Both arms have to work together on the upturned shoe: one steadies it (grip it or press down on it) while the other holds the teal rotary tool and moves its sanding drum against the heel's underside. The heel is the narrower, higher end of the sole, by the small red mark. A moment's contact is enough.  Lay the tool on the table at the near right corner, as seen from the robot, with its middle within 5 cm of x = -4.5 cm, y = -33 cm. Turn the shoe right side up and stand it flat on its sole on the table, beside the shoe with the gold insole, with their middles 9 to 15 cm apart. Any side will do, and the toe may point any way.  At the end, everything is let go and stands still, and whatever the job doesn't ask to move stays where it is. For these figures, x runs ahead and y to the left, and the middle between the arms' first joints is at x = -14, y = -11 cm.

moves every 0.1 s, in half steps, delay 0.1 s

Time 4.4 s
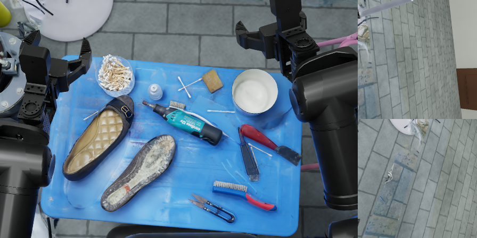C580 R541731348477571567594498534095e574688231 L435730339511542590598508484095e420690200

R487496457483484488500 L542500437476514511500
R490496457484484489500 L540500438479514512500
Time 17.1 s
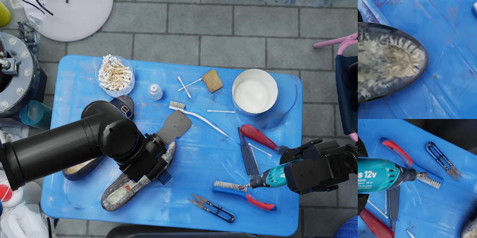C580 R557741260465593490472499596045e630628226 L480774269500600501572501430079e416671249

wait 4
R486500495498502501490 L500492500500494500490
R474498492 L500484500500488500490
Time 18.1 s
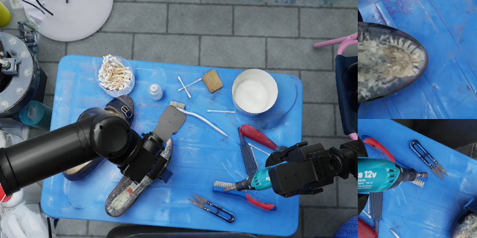C580 R547741258462592490473499596045e628632229 L479770268499600500583501444079e413673246

R429496474498500507490 L501498502499458498490
R430496476498500507490 L500500500502458499490
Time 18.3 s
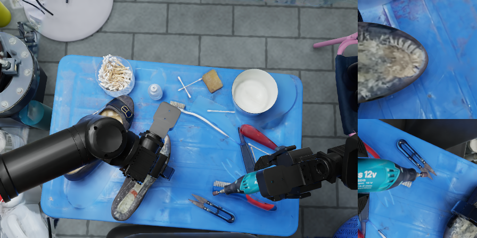C580 R540740256461591490474500596045e627636231 L480770268499600500590500456079e412674243

R432498474496502508490 L502500499502460499490
R432498477498502507490 L502498496499460498490
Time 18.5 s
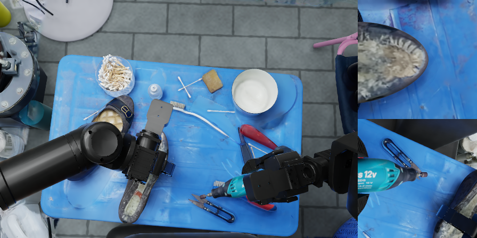C580 R534740254458590489474500597045e625639233 L479770268499600500595501470079e411675240

R432498477498502507490 L502502499499462498490
R429494477498500507490 L500506500500466500490
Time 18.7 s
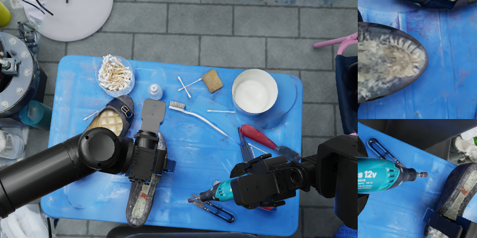C580 R527740252456589489475500597045e623643236 L480770268500600500599500483079e410677237

R434496478498500507490 L502512499500474500490
R440496481498500507490 L502512499500482500490
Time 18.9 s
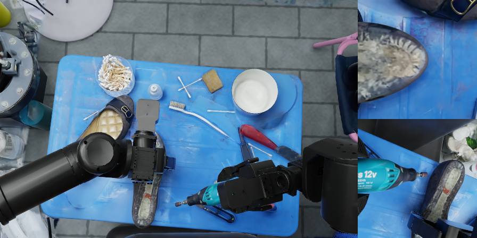C580 R520739250454588488475500597045e620647238 L479771268500600500600500494079e410678234

R459498486e480536503 L501510502500490500490
R467500490500502503490e482532499 L500506503
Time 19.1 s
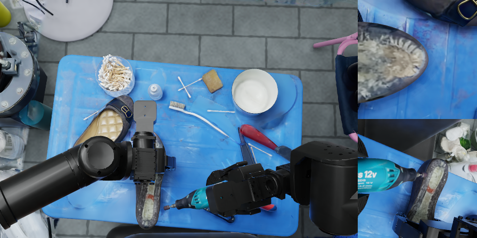C580 R515739248453587488475500597045e618651239 L480773267500600499600500499079e410679233

R469504489 L499504506
R470504488498500504490 L501504504
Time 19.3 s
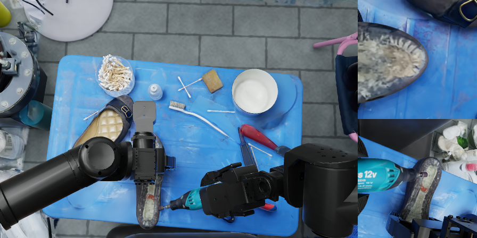C580 R512739248452587488476500597045e616654239 L480773267499600499600501500079e411679233

R475502491 L501502504502498499490
R490504497
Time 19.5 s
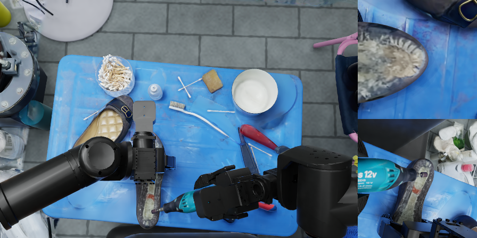C580 R509739246451586488475500597045e614656240 L480774268500600499600500501079e411680233

R493508498
R494514499
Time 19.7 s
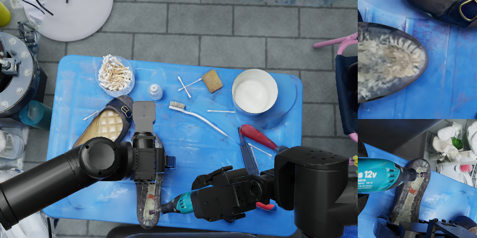C580 R507740246450586487475500597045e614657240 L480774268500600499600500501079e411680233

R493516498
R495516496
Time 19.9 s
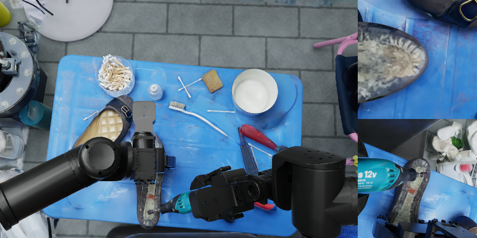C580 R507741246450586487475500597045e613658241 L480774268500600499600500501079e411680233

R492516496 Le497494510
R496512498 Le497492512
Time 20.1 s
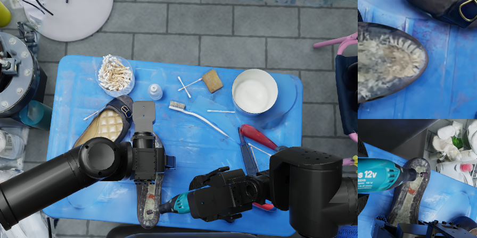C580 R506742246451586487475500597045e612659241 L480774268500600500600500501079e410679233

R499506498
hold
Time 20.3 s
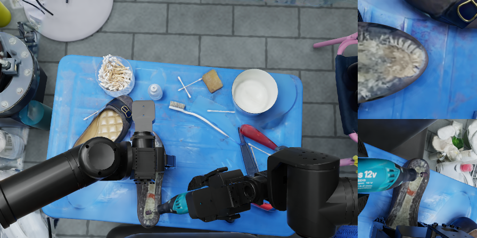C580 R506743246451586487475500597045e612659241 L480774268500600500600500502079e410679234

hold
hold
hold
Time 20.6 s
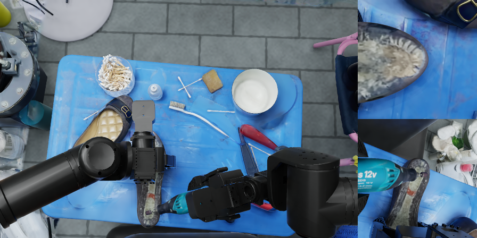C580 R506743246450586487475500597045e612659241 L480774268500600500600500501079e410679234

hold
hold
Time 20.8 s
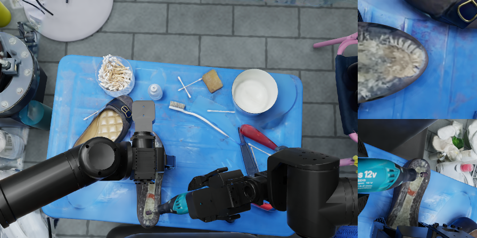C580 R506743246451586487476500597045e612659241 L480774268500600500600500501079e410679234

hold
R500506500
R500512500
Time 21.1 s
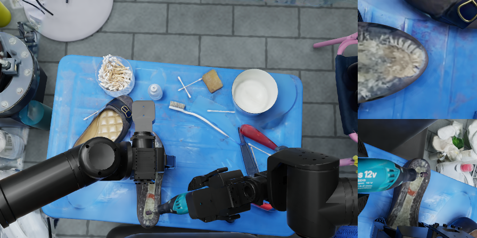C580 R506743246451586487476500597045e611659241 L480774268500600500600500501079e410679234

R502516499
R502516499
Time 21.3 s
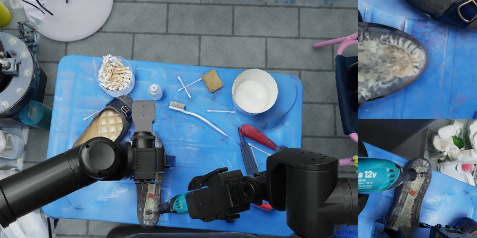C580 R506745246451586488476500597045e611660241 L480774268500600500600500501079e410679234

R502516499
R499514498
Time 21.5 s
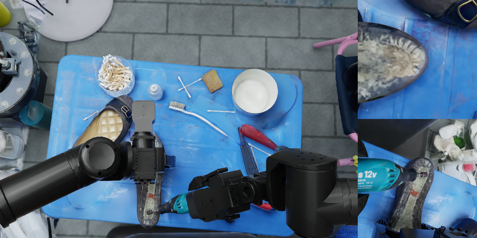C580 R506746246451586488476500597045e611660240 L480774268500600500600500501079e410679234

R499514498
R500514500
